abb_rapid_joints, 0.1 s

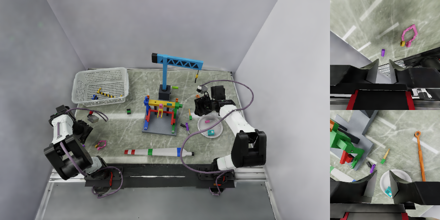R joints 4 84 57 -30 -22 -17, 336 -223 115, 48 42 -77, 51 -85 -14, 39. L joints 34 77 51 -60 3 66, 162 442 77, 8 -2 -100, -53 -85 -2, 35. Camera -150 -2 952, 50 -2 -86, 0 -100 2
T_ROB_R: MoveAbsJ [4.4,83.9,57.4,-29.7,-22.4,-16.8], vmax, fine, tool0;
T_ROB_R: g_MoveTo 39.4;
T_ROB_L: MoveAbsJ [34.0,77.4,51.2,-60.3,3.3,66.1], vmax, fine, tool0;
T_ROB_L: g_MoveTo 35.0;

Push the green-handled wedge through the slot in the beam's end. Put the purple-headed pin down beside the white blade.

T_ROB_R: MoveAbsJ [8.0,86.0,55.7,-27.0,-6.8,-2.5], vmax, fine, tool0;
T_ROB_R: g_MoveTo 38.8;
T_ROB_L: MoveAbsJ [37.7,80.9,49.1,-58.6,2.1,75.8], vmax, fine, tool0;
T_ROB_L: g_MoveTo 35.2;
